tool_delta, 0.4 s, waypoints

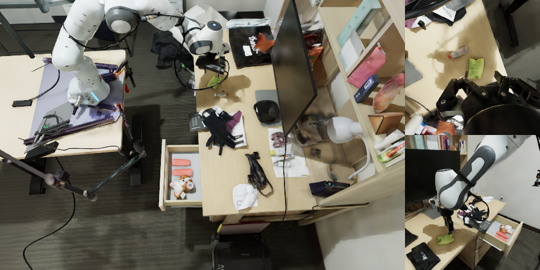R 74 1180 974, 1 100 -1, -92 2 40, 77. Camera 1275, 1 90 44, 100 -1 0

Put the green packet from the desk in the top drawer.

R487493508498499504501
